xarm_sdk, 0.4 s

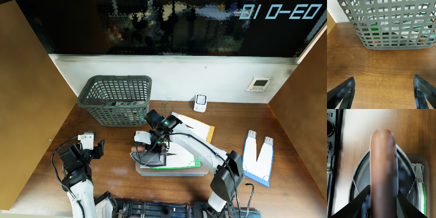R 229 73 212, -6 49 -87, 100 1 -7, 29. L 266 342 216, 88 8 -47, 4 -100 -9, 74. Camera -63 -19 862, 65 2 -76, 1 -100 -2
right.set_servo_cartesian([228.5, 73.1, 212.2, -175.7, -29.0, 88.2])
right.set_gripper_position(231)
left.set_servo_cartesian([265.9, 342.0, 216.4, -169.0, -61.6, -7.4])
left.set_gripper_position(592)

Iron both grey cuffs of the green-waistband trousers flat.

right.set_servo_cartesian([273.7, 7.7, 202.8, -178.8, -28.3, 89.9])
right.set_gripper_position(0)
left.set_servo_cartesian([265.9, 341.9, 216.4, -169.0, -61.6, -7.5])
left.set_gripper_position(582)
